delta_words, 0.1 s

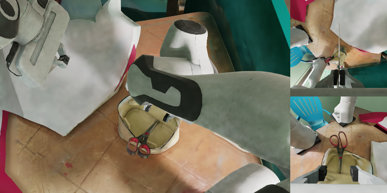R 32 854 296, -22 91 -35, -86 -1 50, 45. L -190 704 373, 50 84 -20, 19 12 97, 2. Camera 1053, 0 93 37, 100 0 0

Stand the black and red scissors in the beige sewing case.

R right 10 up 7 away 3 tipaway 2 tipright 2 open 1 L right 1 down 25 near 13 tipnear 1 tipleft 5 close 2
